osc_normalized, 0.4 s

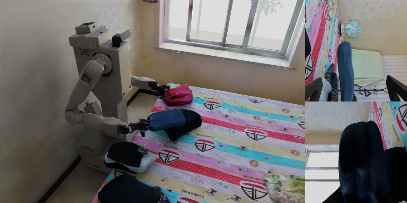R 432 -205 263, 82 57 -1, -1 -1 -100, 22. L 429 177 290, 80 -59 1, 0 1 100, 84. Camera 889 -1452 1375, -28 78 -56, 94 34 0

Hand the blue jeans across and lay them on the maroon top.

[0.104, 0.263, 0.005, 0.004, -0.004, 0.116, 1.00, 0.015, -0.063, -0.055, 0.002, -0.005, -0.045, -0.87]
